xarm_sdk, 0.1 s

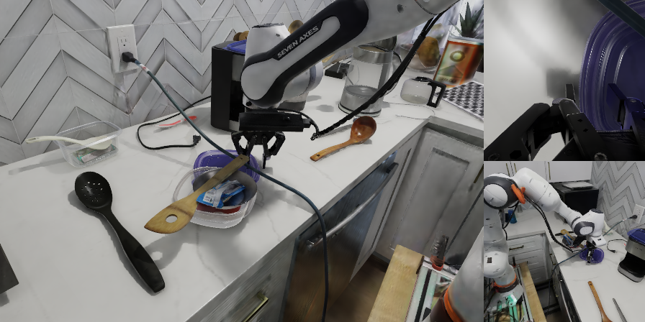R 525 -107 15, 0 0 -100, 77 64 0, 37. Camera 159 509 468, 47 -70 -53, -81 -58 6
arm.set_servo_cartesian([524.6, -106.8, 14.8, -179.8, 0.1, 129.8])
arm.set_gripper_position(364)

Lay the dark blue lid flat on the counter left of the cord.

arm.set_servo_cartesian([524.7, -106.9, 15.1, -179.8, 0.2, 129.9])
arm.set_gripper_position(334)
